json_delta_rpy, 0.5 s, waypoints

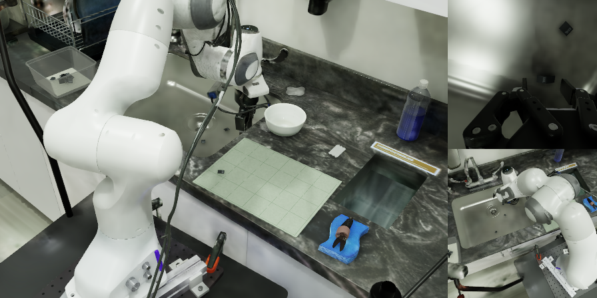R 627 106 -106, -2 -3 -100, 97 24 -2, 54. Camera -439 -544 830, 64 44 -63, 57 -82 1

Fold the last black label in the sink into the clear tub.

{"arm": {"position": {"x": 8.8, "y": -5.8, "z": -15.8}, "rotation": {"roll": -0.8, "pitch": -1.1, "yaw": -0.2}}}
